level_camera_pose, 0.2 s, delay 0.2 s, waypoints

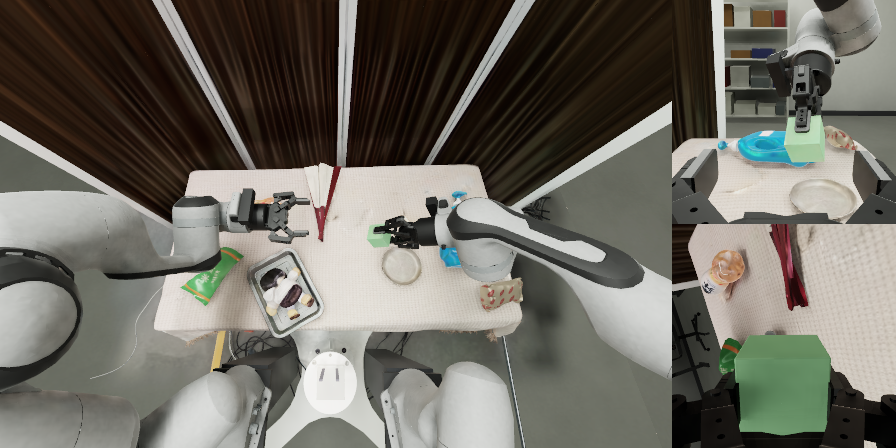R 140 677 245, -80 58 13, 53 80 -27, 44. L -75 623 278, 100 -1 0, 0 0 -100, 85. Camera 861, 1 92 38, 100 -1 0
R535669311420558513553580473044 L481656320600499500500500400085

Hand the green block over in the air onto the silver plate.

R545679307450586511577550460004 L481656320600500500500500400085
